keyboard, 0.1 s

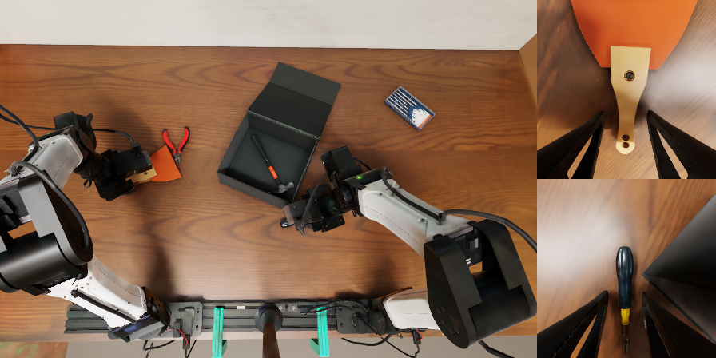R 116 769 169, -42 90 -6, -36 -11 93, 40. L -339 775 255, 12 99 6, 48 -1 -88, 53. Camera 790, 3 94 33, 100 -3 0

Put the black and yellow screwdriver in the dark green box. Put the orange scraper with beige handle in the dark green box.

L> x1
